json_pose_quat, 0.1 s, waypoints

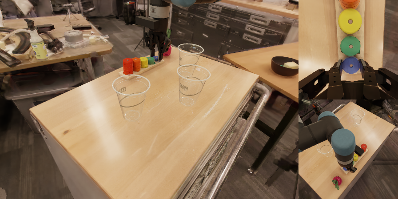R 777 -125 35, 0 1 -100, 100 -2 0, 34. Camera 332 437 349, 51 -60 -61, -75 -66 4
{"arm": {"position": [0.777, -0.125, 0.035], "rotation": [0.003, -0.714, -0.700, -0.002], "gripper": 0.034}}

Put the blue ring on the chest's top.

{"arm": {"position": [0.767, -0.133, 0.094], "rotation": [0.002, -0.715, -0.699, -0.001], "gripper": 0.000}}
